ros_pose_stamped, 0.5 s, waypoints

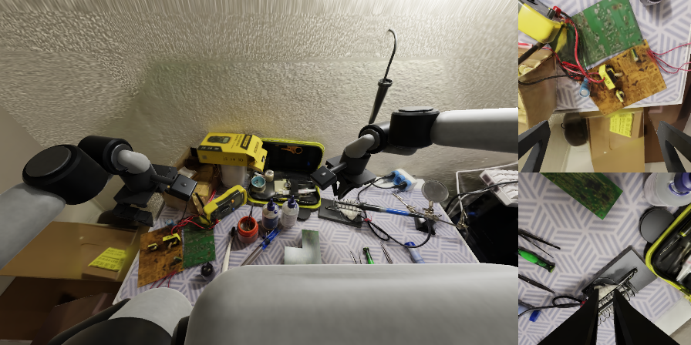R 386 -153 170, -12 5 -99, 88 46 -9, 12. L 331 299 199, 1 1 -100, -98 19 -1, 90. Base. Camera 63 64 592, 69 0 -72, -1 -100 0
right_pose: {position: {x: 0.3859, y: -0.1529, z: 0.1697}, orientation: {x: -0.517, y: -0.853, z: 0.011, w: 0.065}}
right_gripper: {position: 0.0118}
left_pose: {position: {x: 0.3309, y: 0.2988, z: 0.1993}, orientation: {x: -0.638, y: 0.770, z: 0.000, w: 0.005}}
left_gripper: {position: 0.0895}
base: {forward: 0.0000, left: 0.0000, turn_left: 0.000}

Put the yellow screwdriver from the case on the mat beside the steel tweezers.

right_pose: {position: {x: 0.4883, y: -0.0871, z: 0.1611}, orientation: {x: -0.738, y: -0.666, z: 0.026, w: 0.109}}
right_gripper: {position: 0.0125}
left_pose: {position: {x: 0.3311, y: 0.2988, z: 0.1995}, orientation: {x: -0.637, y: 0.771, z: -0.001, w: 0.006}}
left_gripper: {position: 0.0897}
base: {forward: 0.0000, left: 0.0000, turn_left: -0.001}
